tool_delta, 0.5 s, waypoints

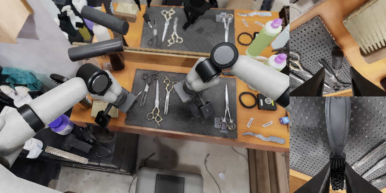R 107 663 285, -6 99 12, -89 0 -46, 19. L -114 660 260, 12 98 17, -80 0 59, 37. Camera 726, -6 92 39, 100 7 0

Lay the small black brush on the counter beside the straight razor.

R564437483509499569481 L500500500500500500499
